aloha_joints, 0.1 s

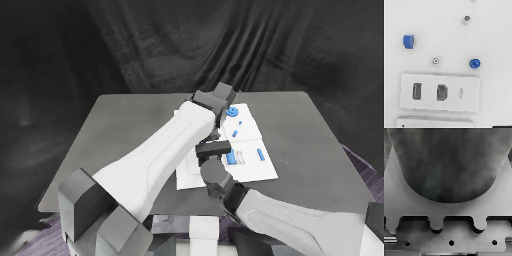R joints 46 105 41 49 39 10, 380 -4 71, 97 10 -21, 10 -100 -1, 9. L joints -36 124 112 -58 -17 -40, 394 -4 88, 42 6 -91, 12 -99 0, 29. Camera 157 37 547, 54 1 -84, -4 -100 -4
[-0.621, 2.170, 1.946, -1.018, -0.293, -0.695, 0.39, 0.801, 1.841, 0.717, 0.857, 0.687, 0.177, 0.13]

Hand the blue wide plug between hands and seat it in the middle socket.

[-0.609, 2.175, 1.918, -0.975, -0.288, -0.666, 0.40, 0.801, 1.841, 0.717, 0.857, 0.687, 0.177, 0.00]
